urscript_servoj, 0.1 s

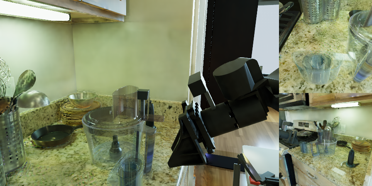R joints 29 64 38 -4 20 9, 316 117 137, 88 10 -46, 13 -99 3, 59. Camera 233 528 378, 37 -90 -24, -93 -38 0
servoj([0.5074, 1.1092, 0.6620, -0.0677, 0.3475, 0.1557])
rq_move(50)

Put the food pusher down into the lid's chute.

servoj([0.5605, 1.1219, 0.6065, 0.0678, 0.4253, 0.1968])
rq_move(52)
